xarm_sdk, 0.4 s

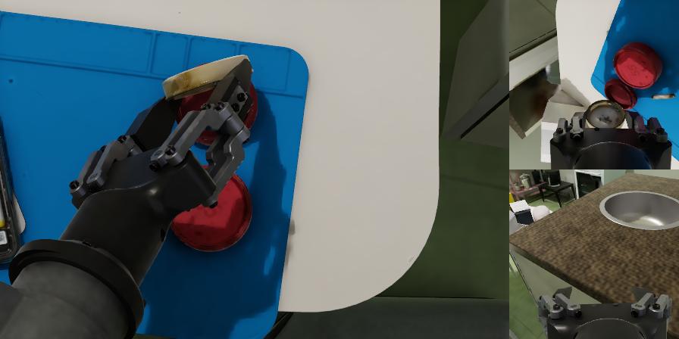R 296 -441 236, 74 32 -59, 40 -92 0, 90. L 308 225 48, 73 -32 -60, -18 76 -62, 57. Camera 167 188 715, 13 1 -99, 2 -100 -1
right.set_servo_cartesian([295.6, -441.1, 235.8, 179.8, -53.7, 23.4])
right.set_gripper_position(850)
left.set_servo_cartesian([307.5, 224.5, 48.3, -134.1, 30.4, -139.4])
left.set_gripper_position(537)

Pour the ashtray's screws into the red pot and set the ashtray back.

left.set_servo_cartesian([296.0, 220.2, 42.9, -137.1, 46.3, -147.9])
left.set_gripper_position(439)
